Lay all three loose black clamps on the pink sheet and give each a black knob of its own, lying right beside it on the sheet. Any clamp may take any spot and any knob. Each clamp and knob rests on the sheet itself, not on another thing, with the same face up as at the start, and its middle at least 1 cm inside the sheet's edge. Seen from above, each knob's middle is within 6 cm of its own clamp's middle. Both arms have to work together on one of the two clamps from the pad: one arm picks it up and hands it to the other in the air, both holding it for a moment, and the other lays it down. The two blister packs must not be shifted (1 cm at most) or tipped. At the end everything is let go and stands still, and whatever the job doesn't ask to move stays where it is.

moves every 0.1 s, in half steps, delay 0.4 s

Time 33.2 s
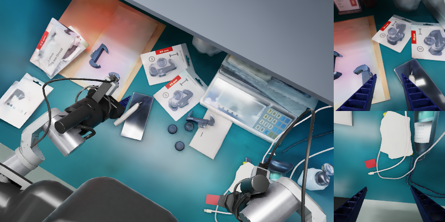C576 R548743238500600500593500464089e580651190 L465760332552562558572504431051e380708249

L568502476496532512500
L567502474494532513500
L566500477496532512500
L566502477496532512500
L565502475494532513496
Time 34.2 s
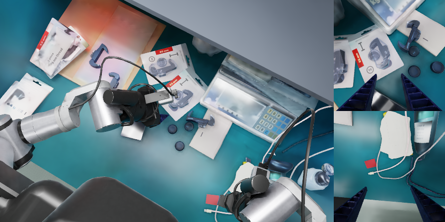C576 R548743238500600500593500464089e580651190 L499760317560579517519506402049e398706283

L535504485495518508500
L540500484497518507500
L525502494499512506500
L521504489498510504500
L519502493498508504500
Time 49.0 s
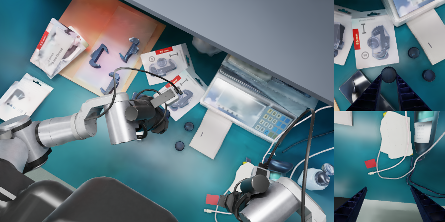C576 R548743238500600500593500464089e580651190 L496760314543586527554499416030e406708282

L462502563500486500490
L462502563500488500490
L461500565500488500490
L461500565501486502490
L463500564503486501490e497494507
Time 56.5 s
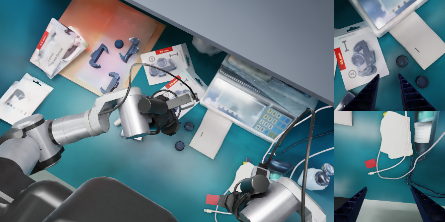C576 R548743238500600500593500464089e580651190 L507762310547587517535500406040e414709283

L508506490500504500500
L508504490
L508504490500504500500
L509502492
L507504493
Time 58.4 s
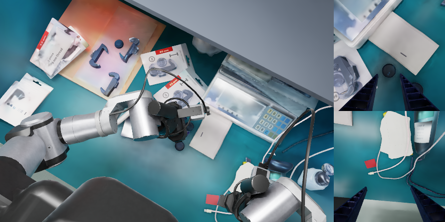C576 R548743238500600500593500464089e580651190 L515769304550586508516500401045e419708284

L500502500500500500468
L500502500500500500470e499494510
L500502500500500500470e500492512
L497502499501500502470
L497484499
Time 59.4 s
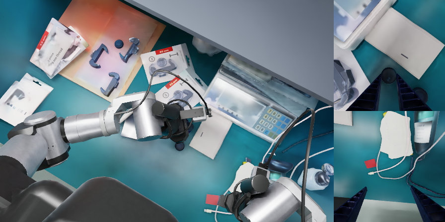C576 R548743238500600500593500464089e580651190 L516772304549587508515500401030e421707285

hold
hold
hold
L486492511498494501490
L473486524500488500490
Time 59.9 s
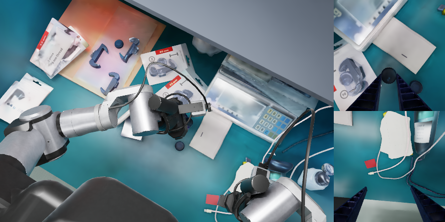C576 R548743238500600500593500464089e580651190 L515763306550586508515500401030e419706288

L459486540502482499490
L450492544500480500490
L446494546500480500490
L446496546500480500490
L446498546500478500490
L446500546500478500490
L446500546500480500490
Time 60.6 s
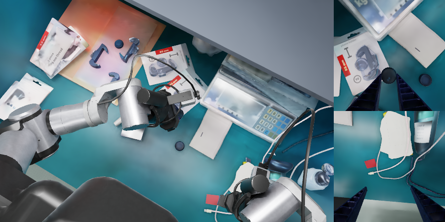C576 R548743238500600500593500464089e580651190 L506760314548587514528500404030e413705288

L446500546500478500490
L449498547500478500490
L448500545500480500490
L448500548500480500490
L446500546500478500490
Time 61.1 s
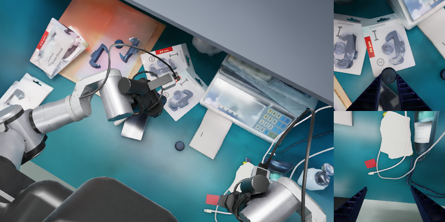C576 R548743238500600500593500464089e580651190 L493760326544587523545500411030e404704288

L446500546500478500490e481502489
L445502547500478500490e482502487
L446502546499478498490
L445502547500478500490
L445502547500478500490
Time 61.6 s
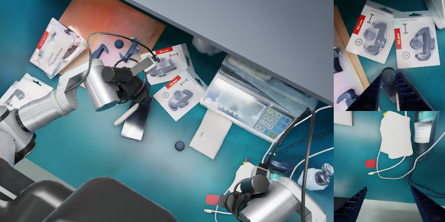C576 R548743238500600500593500464089e580651190 L480760338539587531561500421030e397703287

L445502547500478500490
L445502547500478500490
L446500549500478500490
L445502547500478500490
L445502547500478500490
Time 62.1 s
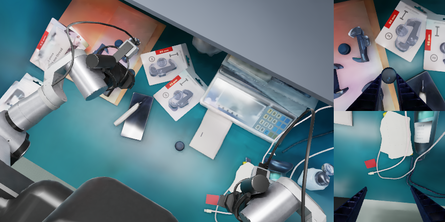C576 R548743238500600500593500464089e580651190 L466760349533587537575500434030e393702286

L452518540500482500490
L459530536500484500490
L477542520498492501490
L493548504
L502540499
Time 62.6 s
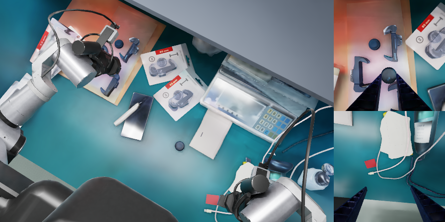C576 R548743238500600500593500464089e580651190 L453761361526586543586500449030e391701286

L502530499
L500516500500498500514
L502506499500500500510
L502500499502500499508
hold
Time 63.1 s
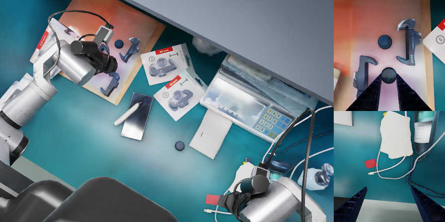C576 R548743238500600500593500464089e580651190 L449770365523587544588500453030e393702285

L502482499
L503464501
L505446497
L511440491
L510460494
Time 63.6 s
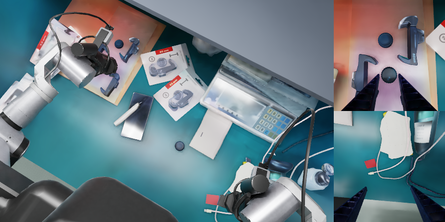C576 R548743238500600500593500464089e580651190 L449771364523587544588500453040e393703285

L504484500
hold
hold
L514498484500504500500
L526500467500510500500
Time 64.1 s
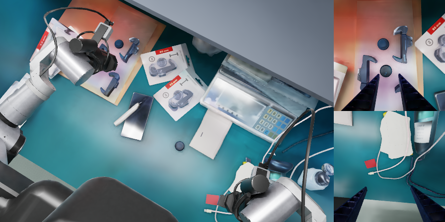C576 R548743238500600500593500464089e580651190 L450761363523587544588500453040e391701286

L536502449500514500500
L539504439498516501500
L544502436500518500500
L546502438500516500500
L544502436499516498500
L546502438499518498500
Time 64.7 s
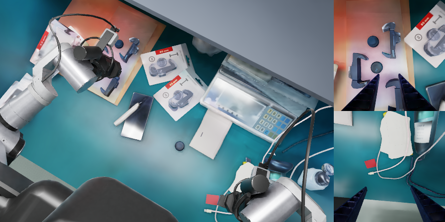C576 R548743238500600500593500464089e580651190 L455761356526587543585500447040e390702284

L543502437500518500500
L544502436500516500500
L544502436498516501500
L543502437498516501500
L547498439499516498500
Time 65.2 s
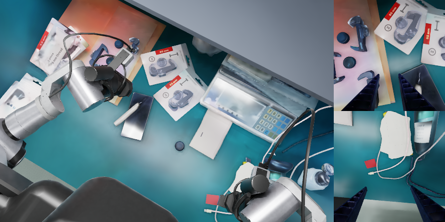C576 R548743238500600500593500464089e580651190 L466761341533586538576500435040e391705281

L546498438501518497500
L546498438502518499500
L544500436500516500500e524516482
L546500438499516498500
L546498438499518498500
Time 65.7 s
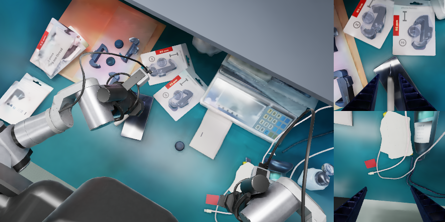C576 R548743238500600500593500464089e580651190 L477761326537587533566500425040e394708278

L544500439500518500500
L547500439500516500500
L546502438500516500500
L544502439500516500500
L527502461500512500500
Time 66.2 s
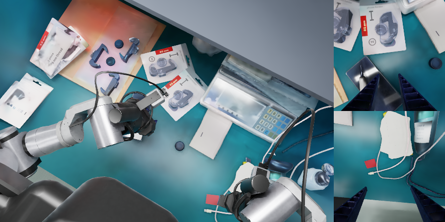C576 R548743238500600500593500464089e580651190 L487761310542587527555500416040e399711275

L523504469500510500500
L524506468500508500500
L527506464499510498500
L518506476500508500500
L514506481500506500506
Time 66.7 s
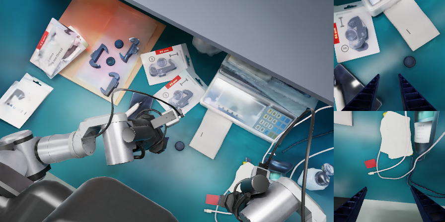C576 R548743238500600500593500464089e580651190 L497762298545587522544500410040e405713273

L513504482500504500506
L512504485
L511504488500504500500
L509504487
L509504487
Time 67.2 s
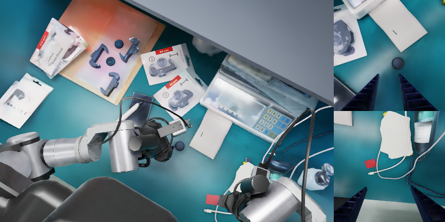C576 R548743238500600500593500464089e580651190 L501763291546587519538500408043e408714272

L510504489500502500500
L508504490500504500500
L507502493
L504500495
Le498496508
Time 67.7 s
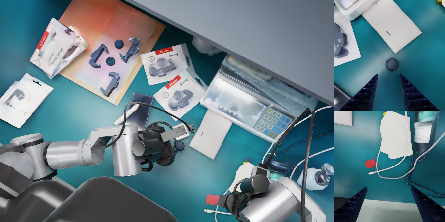C576 R548743238500600500593500464089e580651190 L503764288546587518536500407045e410714271

Le498496508
hold
hold
hold
L508514502
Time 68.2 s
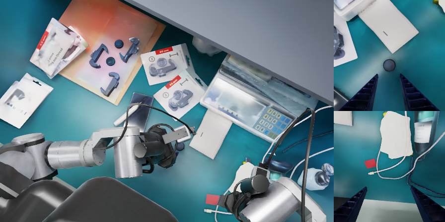C576 R548743238500600500593500464089e580651190 L504764287547587517535500406045e410714272

L518528505
L518534505
L514532503
L509530504
L508528502
L504516502500500500460e501494513
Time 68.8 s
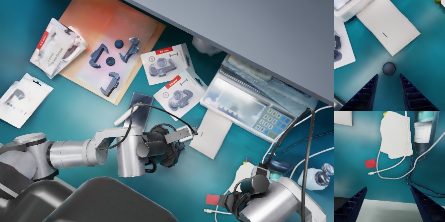C576 R548743238500600500593500464089e580651190 L506767288547587517535500406045e411714272

L502506499500500500460e499494517
L498502504500500500468
L499502503500500500470
L498502504501500502470
L499502503500500500470
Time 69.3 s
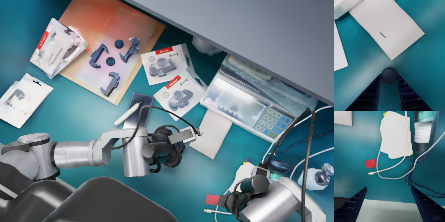C576 R548743238500600500593500464089e580651190 L509773288547586517535500406031e413714272

L500484500
L498466501
L497446507
L491440513
L495460510e497490521
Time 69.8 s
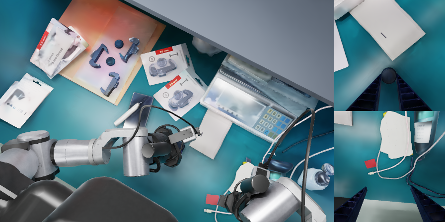C576 R548743238500600500593500464089e580651190 L508773288547587517535499406030e413713274

L500484504
hold
hold
hold
L486492511500496500490
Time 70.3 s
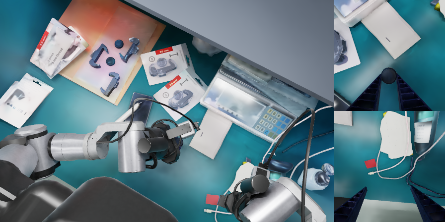C576 R548743238500600500593500464089e580651190 L507763290547586517535499406030e412712277

L471486526500490500490
L457488540501486502490
L449492542500484500490
L445496547500482500490
L446496546500484500490
L448498545500484500490
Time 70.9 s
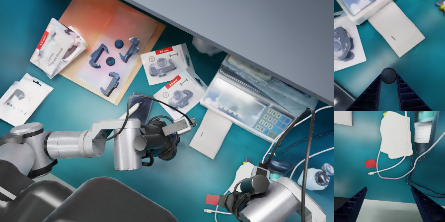C576 R548743238500600500593500464089e580651190 L503761293546586519539500408030e409711278

L446500546500482500490
L446500546500482500490
L446500546500484500490
L446500546500484500490
L446500546500482500490e467494486
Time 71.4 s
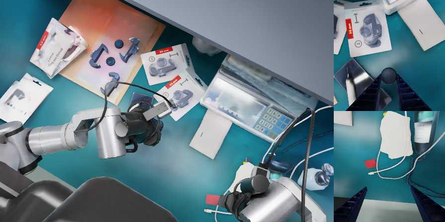C576 R548743238500600500593500464089e580651190 L490760305543587526552500415030e399709278

L446500546500482500490e469494484
L445502544499482498490
L445502547500484500490
L443504548500482500490
L443502548500482500490
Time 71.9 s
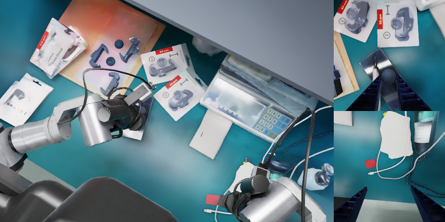C576 R548743238500600500593500464089e580651190 L476760317538587532564500423030e390706277

L442504547498482501490
L443502548499482503490
L443502548501482502490
L442502547500482500490
L441504545500482500490
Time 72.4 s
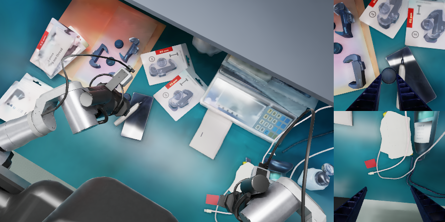C576 R548743238500600500593500464089e580651190 L463760328534586537575499433030e383703276

L441504549500482500490
L442506547498482501490
L449518542498484501490e498502494
L456532535500488500490e502508489
L475546516500492500490
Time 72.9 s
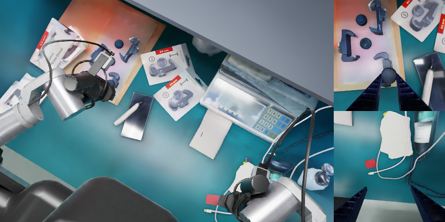C576 R548743238500600500593500464089e580651190 L450760340528586542584500445030e378700275

L488550503
L500544496
L496534498
L497518499498500501514
L499508498498500501510
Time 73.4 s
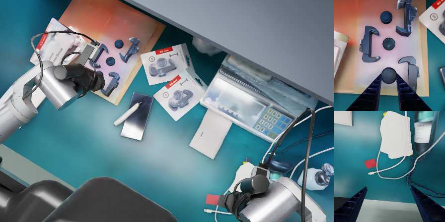C576 R548743238500600500593500464089e580651190 L440766349524586545589500454030e378701274

L500500500500500500508
hold
L499486498
L499470498
L497452499500500500505
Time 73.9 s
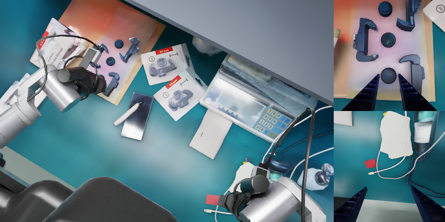C576 R548743238500600500593500464089e580651190 L440771348523586545589500454040e379702273

L497446495500500500505
L494442490502500499519
L491444482500500500517
L487446480500500500526
L487446480502500499518
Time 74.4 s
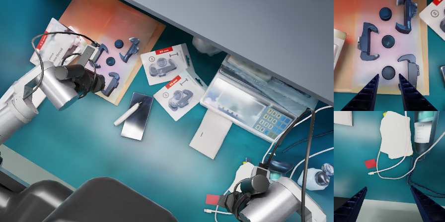C576 R548743238500600500593500464089e580651190 L440764348523587544589500454043e377700274

L487452480501500502522
L491456482501500502514
L496474490500500500507
L496492498
hold
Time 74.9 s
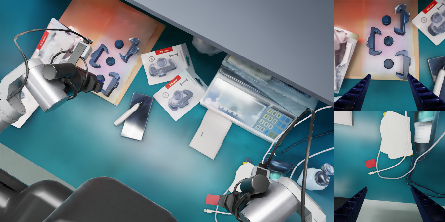C576 R548743238500600500593500464089e580651190 L437751343523587544589500454079e372696274

Le503506493
Le503506493
hold
hold
hold
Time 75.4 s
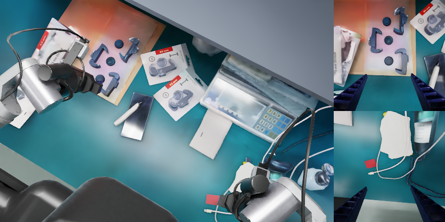C576 R548743238500600500593500464089e580651190 L437746341523587544589500454089e371694274

hold
hold
hold
hold
hold
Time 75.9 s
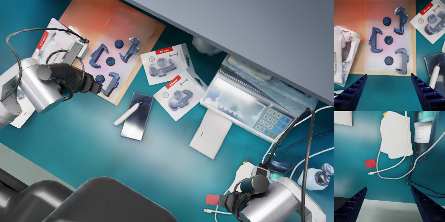C576 R548743238500600500593500464089e580651190 L437746341523587544589500454089e371695274

hold
hold
hold
hold
hold
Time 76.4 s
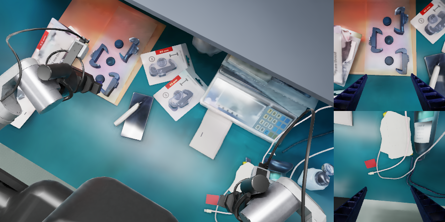C576 R548743238500600500593500464089e580651190 L437746341523587544589500454089e371695273

done
